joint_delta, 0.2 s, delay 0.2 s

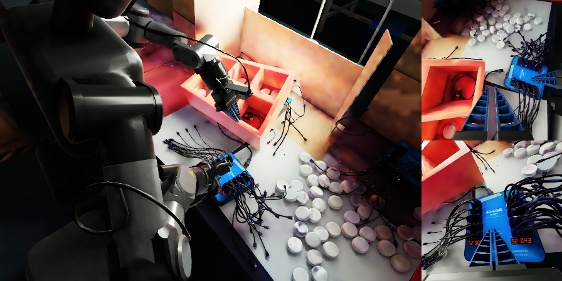R joints 18 -51 44 -121 35 40 6, 245 -203 60, 69 13 -71, -12 -95 -29, 4. L joints -67 29 -64 -88 -115 -51 -86, 410 -111 195, 20 -57 -80, -95 -31 -2, 12. Camera -67 -559 890, 38 48 -79, 79 -61 0

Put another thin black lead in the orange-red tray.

R500500503506495502499501 L506444475501563440665499
